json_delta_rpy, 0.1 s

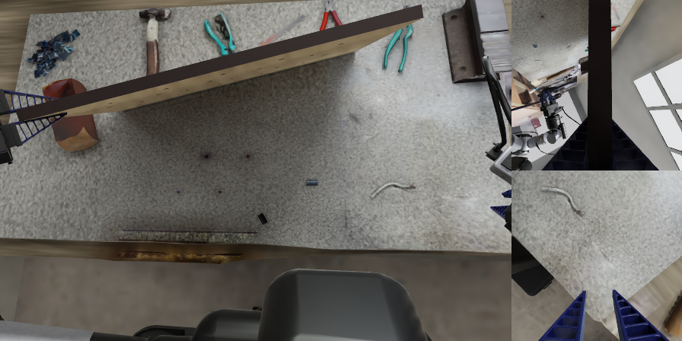R 280 -330 137, 20 23 -95, 76 -65 0, 31. L 377 386 344, 43 -77 -48, 88 23 41, 18. Camera 151 6 863, 24 13 -96, 4 -99 -12

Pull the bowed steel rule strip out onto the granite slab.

{"right": {"position": {"x": 2.6, "y": 4.5, "z": -3.6}, "rotation": {"roll": -0.1, "pitch": 0.0, "yaw": 0.9}, "grip": 0.29}, "left": {"position": {"x": -0.1, "y": 0.3, "z": -0.5}, "grip": 0.00}}
